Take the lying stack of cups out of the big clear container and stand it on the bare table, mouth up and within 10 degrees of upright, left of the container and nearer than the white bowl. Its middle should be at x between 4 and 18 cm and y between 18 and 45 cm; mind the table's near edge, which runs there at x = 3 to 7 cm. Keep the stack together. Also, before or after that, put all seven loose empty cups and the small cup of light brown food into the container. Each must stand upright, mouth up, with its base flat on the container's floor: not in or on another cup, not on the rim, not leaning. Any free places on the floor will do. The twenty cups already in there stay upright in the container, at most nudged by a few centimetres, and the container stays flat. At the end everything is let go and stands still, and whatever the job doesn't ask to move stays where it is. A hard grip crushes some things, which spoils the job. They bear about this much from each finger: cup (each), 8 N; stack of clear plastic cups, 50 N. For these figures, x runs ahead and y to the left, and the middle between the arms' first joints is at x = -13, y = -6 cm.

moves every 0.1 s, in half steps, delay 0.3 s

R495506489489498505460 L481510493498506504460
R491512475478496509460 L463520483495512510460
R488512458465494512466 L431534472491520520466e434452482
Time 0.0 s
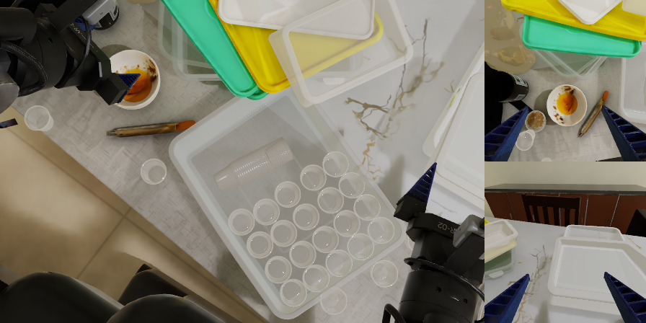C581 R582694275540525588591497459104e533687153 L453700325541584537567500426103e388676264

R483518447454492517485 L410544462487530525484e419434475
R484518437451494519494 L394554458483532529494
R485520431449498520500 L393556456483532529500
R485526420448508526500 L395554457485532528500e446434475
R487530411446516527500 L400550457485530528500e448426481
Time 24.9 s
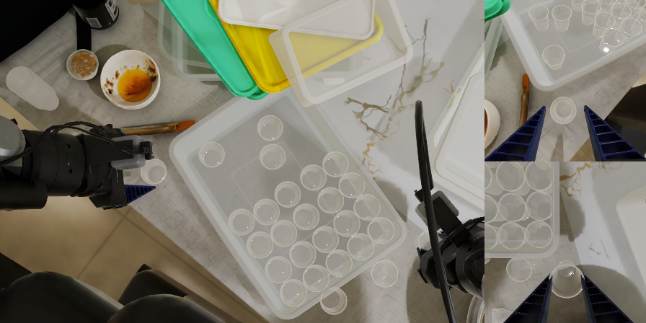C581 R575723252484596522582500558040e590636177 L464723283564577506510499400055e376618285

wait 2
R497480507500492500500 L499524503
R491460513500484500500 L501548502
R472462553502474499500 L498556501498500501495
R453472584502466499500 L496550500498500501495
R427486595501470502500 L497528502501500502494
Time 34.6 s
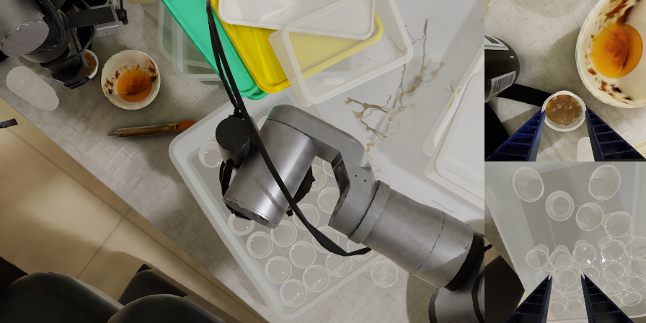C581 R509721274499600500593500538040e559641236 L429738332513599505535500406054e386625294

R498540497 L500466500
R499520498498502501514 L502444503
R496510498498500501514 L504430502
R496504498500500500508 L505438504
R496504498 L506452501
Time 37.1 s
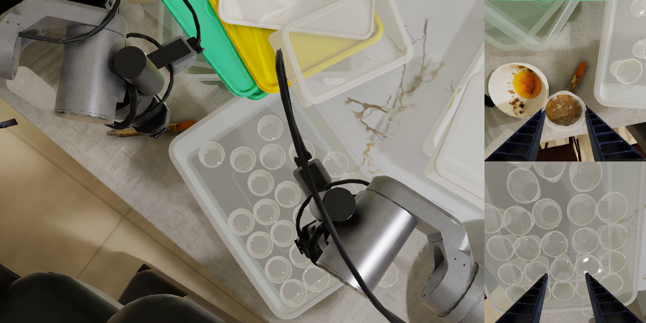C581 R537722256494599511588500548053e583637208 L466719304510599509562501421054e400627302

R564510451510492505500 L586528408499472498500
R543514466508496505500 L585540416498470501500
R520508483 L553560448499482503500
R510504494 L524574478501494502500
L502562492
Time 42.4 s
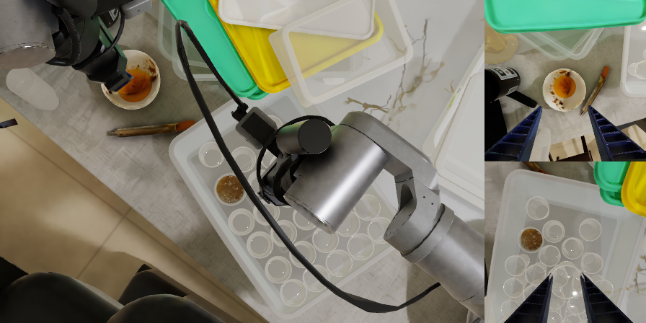C581 R513715285479596519568500573039e569642226 L453705323522597514555500416066e383614291

R477576531
R496564509e473536498
R500542500
R500520500499502503516
R499510498500502500516
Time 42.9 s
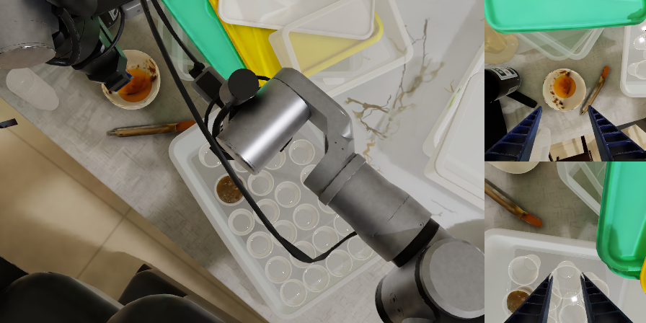C581 R499730301481596520572499569039e550649239 L453705323522597514555500416066e383614291

R499504498500502500509
hold
hold
hold
hold
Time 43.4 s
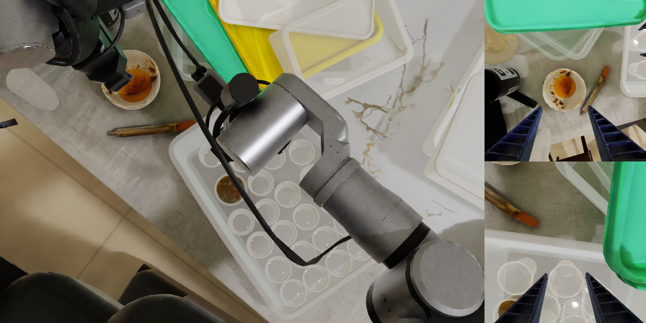C581 R499734301482596520573499568054e549651238 L453705323522597514555500416066e383614291

hold
R500478500
R503454498
R548452475507510503500
R585464447513518506500
R604476428514520508500
R594474425514520510500
R600472423514522510500
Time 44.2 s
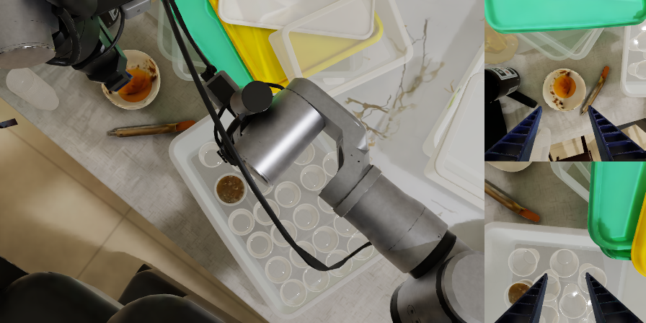C581 R505727297481595524577499563054e557649233 L453705323522597514555500416066e383614291

R599470424515522509500e576490358
R602470425508526505500e557482368
R602470425500530504500
R604468428494536501500
R606470424486540497500
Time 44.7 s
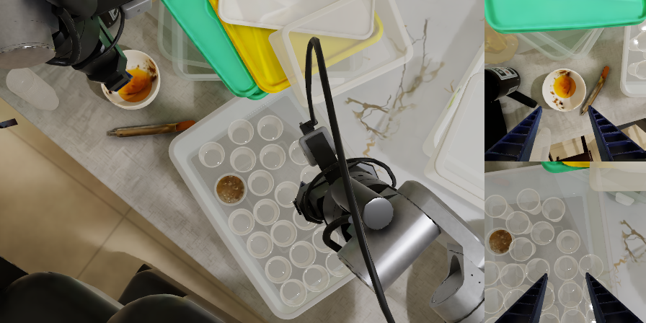C581 R536719275481589541591500542054e584644199 L453705323522597514555500416066e383614291

R602470429481540496500
R601470432476542496500
R580476450480534494500
R560482467487524494500e501486487
R530490484493512497500e500500493
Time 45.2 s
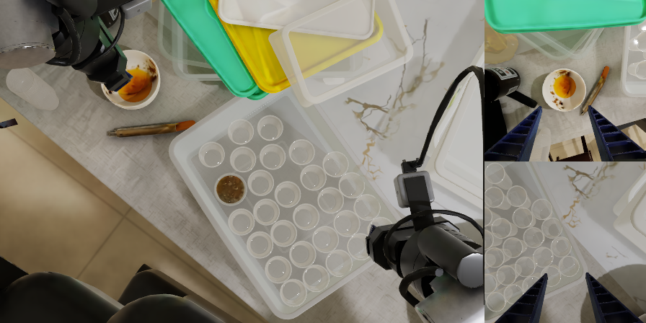C581 R559712257494594534599503511054e590633180 L453705323522597514555500416066e383614291

R514498496
hold
hold
hold
hold
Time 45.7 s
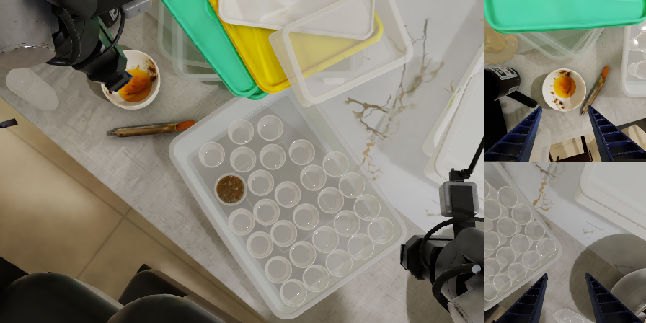C581 R569709252501597526600500497054e590630177 L453705323522597514555500416066e383614291

hold
hold
hold
hold
hold
hold
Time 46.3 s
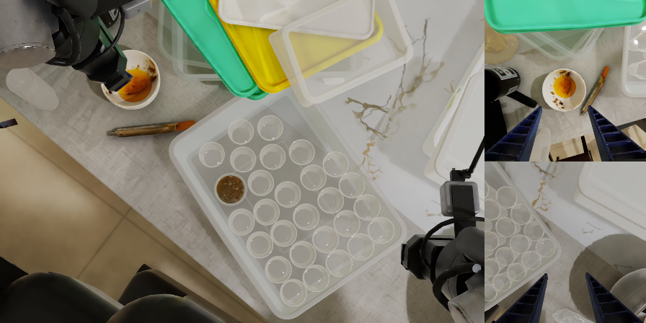C581 R569709252501597526600500496054e590630177 L453705323522597514555500416066e383614291

hold
hold
hold
hold
hold
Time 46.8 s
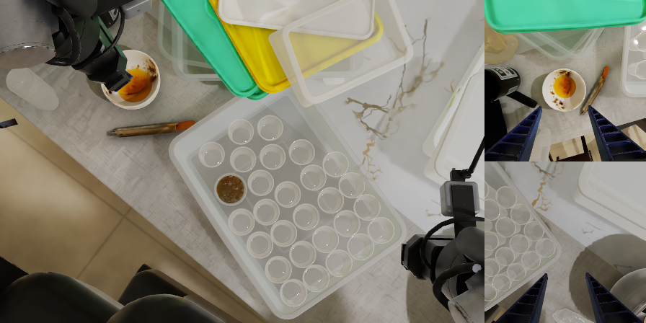C581 R569709252501597526600500496054e590630177 L453705323522597514555500416066e383614291

hold
hold
hold
hold
hold
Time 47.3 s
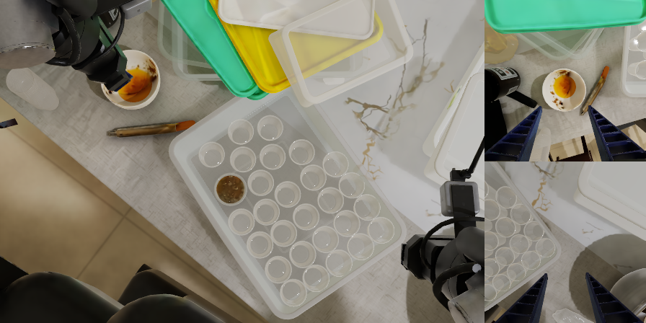C581 R569709252501597526600500496054e590630177 L453705323522597514555500416066e383614291

done
